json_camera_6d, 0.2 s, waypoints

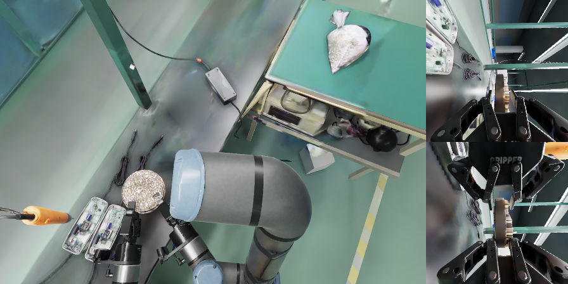R -173 176 933, -59 -76 25, 0 -32 -95, 28. L -247 199 924, 3 -94 33, 0 -33 -94, 50. Camera 1073, 0 -33 -95
{"right": {"position": [-0.173, 0.176, 0.933], "rotation": [-0.805, 0.562, -0.190, 0.002, -0.317, -0.948], "gripper": 0.028}, "left": {"position": [-0.247, 0.199, 0.924], "rotation": [-1.000, -0.029, 0.006, 0.003, -0.329, -0.944], "gripper": 0.050}}

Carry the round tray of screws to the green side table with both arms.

{"right": {"position": [-0.173, 0.176, 0.933], "rotation": [-0.805, 0.562, -0.191, 0.002, -0.319, -0.948], "gripper": 0.000}, "left": {"position": [-0.247, 0.199, 0.925], "rotation": [-1.000, -0.027, 0.012, -0.002, -0.325, -0.946], "gripper": 0.010}}
